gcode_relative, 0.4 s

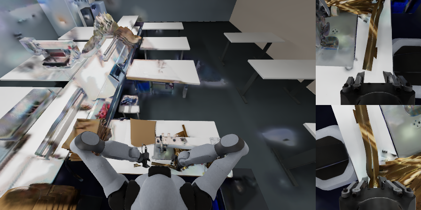R 231 -152 54, 1 8 -100, 95 -33 -1, 25. L 250 99 94, 2 -34 -94, -100 -5 0, 46. Camera -42 -5 1266, 65 3 -76, 3 -100 -2

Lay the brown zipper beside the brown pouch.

T1 G91 G1 X12.1 Y84.2 Z7.2 A0.0 B-0.4 C10.4 S0.0
T2 G91 G1 X0.0 Y0.0 Z0.0 A0.0 B0.0 C0.0 S45.7
